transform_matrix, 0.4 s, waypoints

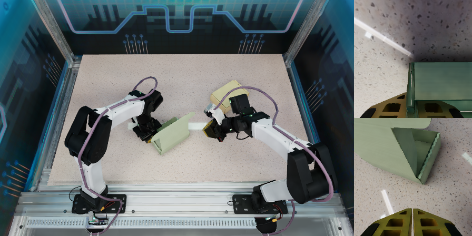R 263 -103 108, 16 73 -66, 85 -44 -29, 0. L 256 120 37, -16 -10 -98, 60 -80 -2, 6. Camera -167 7 946, 50 0 -86, 0 -100 0
right matrix: 0.504 0.849 0.157 0.263 0.515 -0.442 0.734 -0.103 0.693 -0.289 -0.660 0.108; gripper: 0.000
left matrix: 0.787 0.595 -0.163 0.256 0.587 -0.804 -0.098 0.120 -0.189 -0.018 -0.982 0.037; gripper: 0.006

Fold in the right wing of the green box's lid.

right matrix: 0.395 0.740 0.545 0.224 0.420 -0.673 0.609 -0.068 0.817 -0.012 -0.576 0.128
left matrix: 0.632 0.766 -0.122 0.227 0.751 -0.643 -0.148 0.093 -0.191 0.002 -0.982 0.033; gripper: 0.000
